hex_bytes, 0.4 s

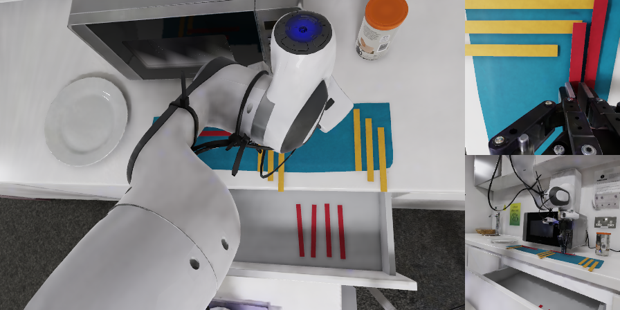R 16 690 229, 0 100 0, 5 0 100, 11. Camera 714, -19 96 22, 98 20 0

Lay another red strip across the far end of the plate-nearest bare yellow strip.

7FF803804800800800FFF
